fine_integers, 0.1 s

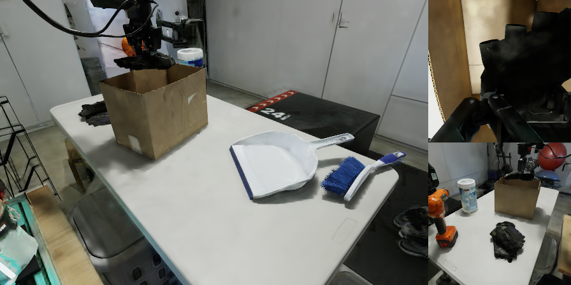R 506 103 258, -2 1 -100, -16 99 2, 55. Camera 144 -595 438, 56 63 -54, 73 -68 -3
50552,10333,25814,2562,-31161,-235,5461

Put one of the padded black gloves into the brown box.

51551,8684,21132,2882,-31300,48,1408
